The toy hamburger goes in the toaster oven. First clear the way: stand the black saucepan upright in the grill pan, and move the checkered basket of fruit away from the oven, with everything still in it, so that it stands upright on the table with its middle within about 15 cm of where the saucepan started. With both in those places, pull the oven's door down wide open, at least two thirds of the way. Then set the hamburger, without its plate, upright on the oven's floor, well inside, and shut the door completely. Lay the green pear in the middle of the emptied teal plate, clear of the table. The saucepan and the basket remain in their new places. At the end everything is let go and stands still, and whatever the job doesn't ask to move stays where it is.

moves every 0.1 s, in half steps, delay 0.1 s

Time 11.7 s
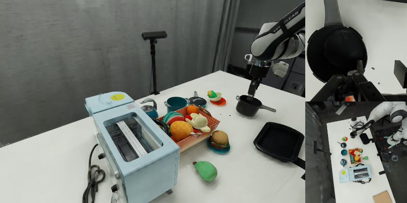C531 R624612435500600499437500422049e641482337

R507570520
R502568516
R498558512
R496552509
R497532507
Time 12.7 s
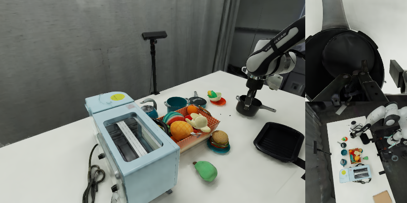C531 R626628438500600500437500422032e641492344

R500498500500500500473
R501498498500500500483
R501498498500500500492
hold
hold
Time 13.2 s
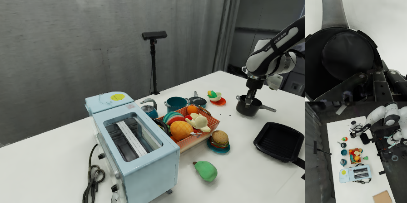C531 R625628439500600500437500422004e641492344

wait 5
R501478498
R501456498
R501434498
R500414494
R501430487
R501452481
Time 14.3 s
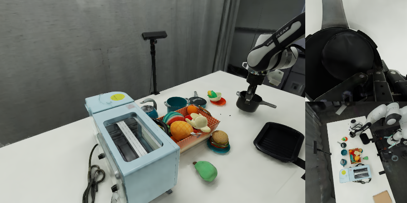C531 R625621441500600502437501422004e642490343

R502476477
R502490477
R502496479
R501494486
R501490492
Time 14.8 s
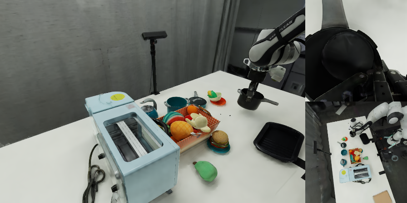C531 R625617439500600501437500422004e642486341

R501490496
R501492498
R502498501
hold
R501504503
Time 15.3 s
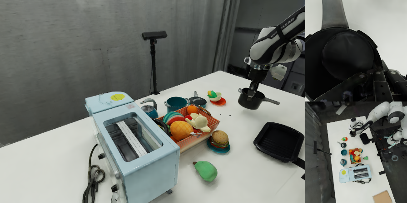C531 R625616438500600500437500422004e642485340

R501504503
R501504503
R500504504
R500504504
R500504504
R500502504
R500502504
R500502504
R500502504
R500502504
R500502504
R500502504
R500502504
R501500475500502500497
R505496444500506500497
R504494435500508500497
R506484414503514499497
R504470401503518499497
R506462386503522499497
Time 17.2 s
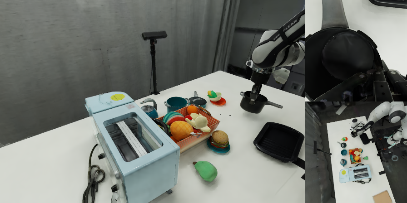C531 R626618431500600499435499424004e642482338

R506462402503520499497
R510464397504520500497
R514470394504520500497
R515476384504522501497
R513478402502518501497
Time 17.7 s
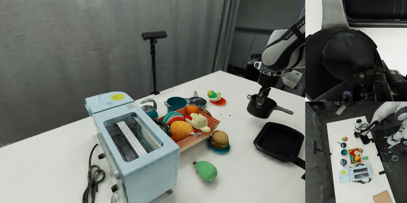C531 R627615417501600498429499430003e642473330

R511480399504516501497
R510482397504516501497
R509486388504516501497
R507486404504514501497
R508486402504514501497
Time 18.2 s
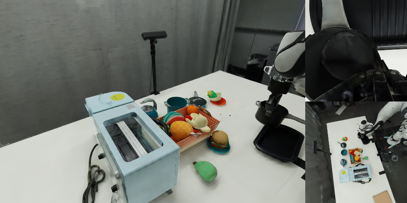C531 R628615401501600498424499434003e643466323

R509486400506514502497
R510488392506516502497
R510498397504516501497
R508504407504516501497
R506500434504514501497
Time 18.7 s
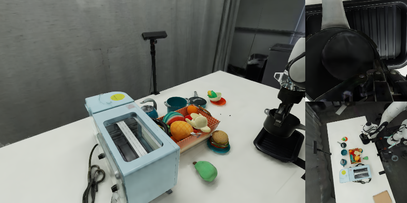C531 R629617385501600498422500438003e643462317

R505510459506510502497
R504516478506510502497
R505522487506508502497
R504526491504508501497
R503528493501508503497
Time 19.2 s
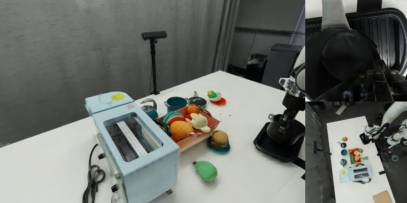C531 R630620380501600499420500439003e643461316

R500522494501508503497
R500520496503508503497
R498520499504506501497
R499520502504506501497
R499522502503506503497
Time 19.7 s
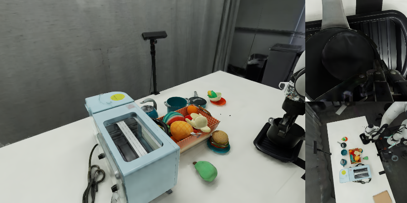C531 R630624378501600499420500440003e642463319

R499516502503506503497
R499512504503506503497
R499506504
R500504504
hold
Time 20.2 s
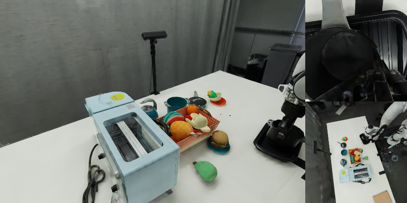C531 R630626378501600499420500440003e641465321

hold
hold
hold
hold
hold
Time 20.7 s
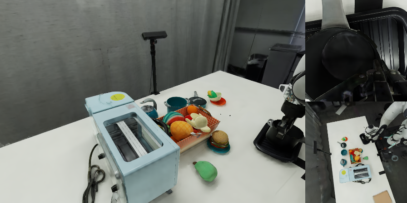C531 R630626379500600500418500443003e642465321

R500498496
R500498496
R500498496500498500540
R501498496500500500540
R501498496498500499539
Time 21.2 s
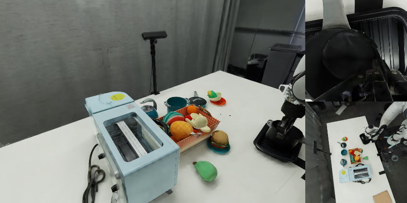C531 R630626379500600500418500442011e642465321

R501498496498500499529
R501498496498500499520
R501498496498500499512
R501498496
hold
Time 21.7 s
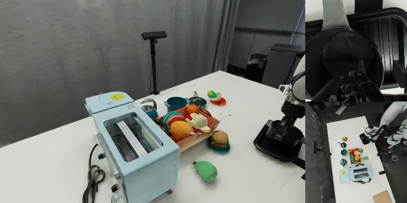C531 R630626379500600500418500442045e642465321

hold
hold
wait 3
R500496500
R499468502
R501440503
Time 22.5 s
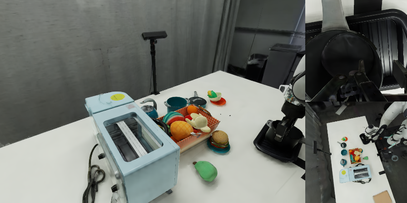C531 R630626378500600499418499442045e642464321

R485428511
R469424518
R447434526499500502494
R430446535499502502494
R425456544499502504495
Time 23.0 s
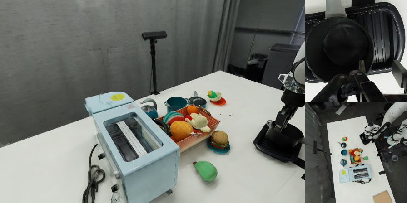C531 R626615381499600499419498442041e643459313

R419464548496504505500
R416468551495506509500
R412470554492508510500
R407476556490508513491
R404486559490508515491
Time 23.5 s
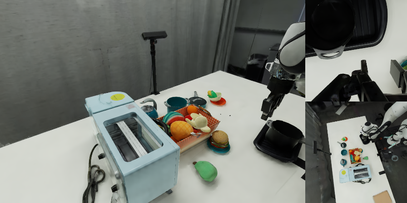C531 R613605388495600496419494442038e641458311

R401496560487508516493
R402504563489506513500
R404508565491504512500
R404508565492504510500
R402506565492506510500
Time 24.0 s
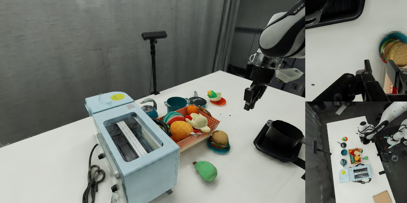C531 R597600396487599491419484443029e639461315

R405504562493508508500
R413506558493508506500
R423508549494506504500
R442514538497506503500
R451516532497506503500
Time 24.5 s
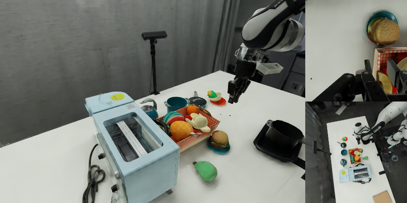C531 R584596404483598489419480444029e636466320

R459516529497506503500
R459516527494506504500
R462514526494506504500
R463516524496506505500
R463516522497506503500
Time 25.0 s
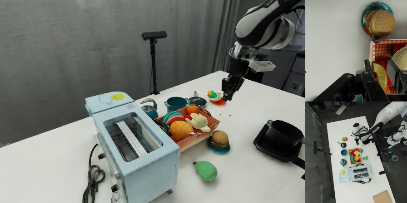C531 R579595407482598488420478445029e634468323

R464516520497506503500
R464516520495506502500
R469518518497506503500
R475520516497506503500
R480520514497506501500
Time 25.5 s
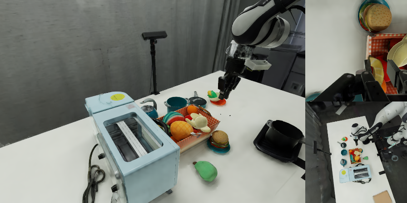C531 R576595409481597487420477445029e633470324

R483520511497506501500
R483520511497506501500
R484520509497506501500
R486518509497506501500
R489514506
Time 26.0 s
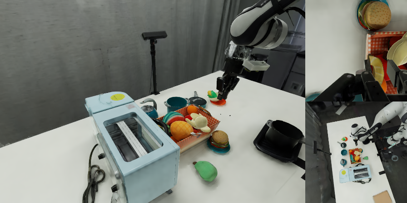C531 R574596409480597487419476446029e633471325

R493508506
R499500504
R499496502
R503494499
R503496497
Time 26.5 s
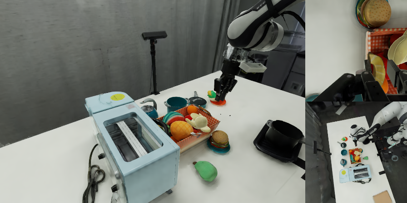C531 R573598410480597487418476448029e632473327

R503496497
R503498497
R503498497
R503498497
R503498497
R503498497
R504498495
R503498497
R503498497
R504498495
R504498495
R504498495
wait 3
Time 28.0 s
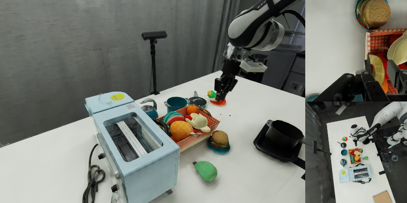C531 R573597410480597487418476448029e632472327

hold
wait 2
R499528497
R499556491
R498580489
R493596491
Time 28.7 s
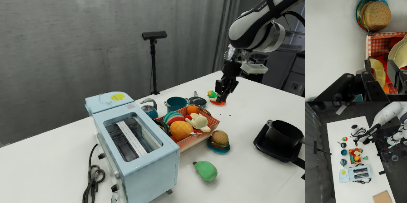C531 R574600408480597486418476448029e632473327

R485596494
R479590498
R475580503
R473574504
R470572505
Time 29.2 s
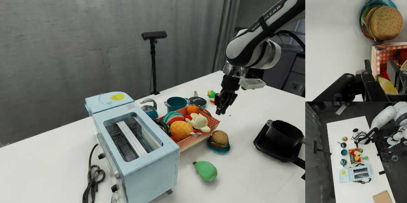C531 R575614405481597486417476449029e630478331

R469572507
R469570507
R470568510
R473552515
R476536518
